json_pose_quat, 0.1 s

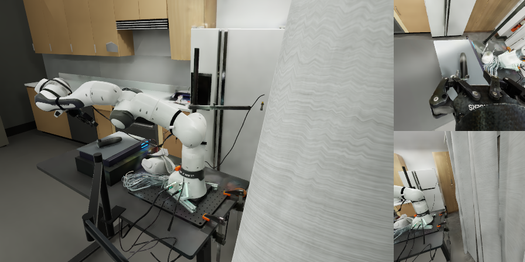R -648 -71 275, 37 55 -75, 93 -25 28, 75. Camera 557 -842 750, -50 78 -37, 84 54 0
{"arm": {"position": [-0.648, -0.071, 0.275], "rotation": [0.094, -0.713, -0.606, -0.340], "gripper": 0.075}}

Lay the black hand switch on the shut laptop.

{"arm": {"position": [-0.648, -0.076, 0.277], "rotation": [0.100, -0.712, -0.603, -0.346]}}
